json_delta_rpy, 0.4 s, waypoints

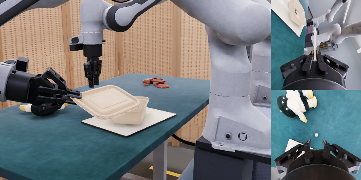R 554 226 111, 0 0 -100, 36 -93 0, 44. L 298 575 160, -68 -69 -25, -35 1 94, 8. Camera -232 1062 340, 56 -80 -22, -82 -57 0

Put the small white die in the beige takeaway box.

{"right": {"position": {"x": 8.8, "y": 2.1, "z": -60.6}, "rotation": {"roll": 0.1, "pitch": -0.3, "yaw": -8.9}}, "left": {"grip": 0.00}}
